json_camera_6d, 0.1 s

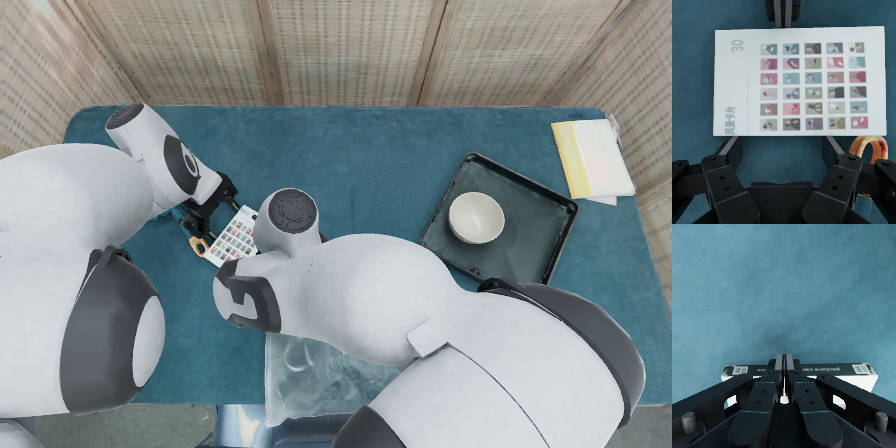R -149 52 876, -27 22 94, -51 80 -33, 1. L -254 -5 911, 26 51 82, -53 78 -33, 70. Camera 863, 1 -37 -93
{"right": {"position": [-0.149, 0.052, 0.876], "rotation": [0.818, 0.566, 0.103, -0.509, 0.795, -0.329], "gripper": 0.001}, "left": {"position": [-0.254, -0.005, 0.911], "rotation": [0.810, 0.349, -0.472, -0.528, 0.784, -0.327], "gripper": 0.070}}

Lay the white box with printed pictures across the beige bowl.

{"right": {"position": [-0.166, 0.038, 0.875], "rotation": [0.808, 0.577, 0.120, -0.516, 0.791, -0.327], "gripper": 0.000}, "left": {"position": [-0.236, 0.000, 0.901], "rotation": [0.810, 0.333, -0.482, -0.521, 0.785, -0.335], "gripper": 0.070}}
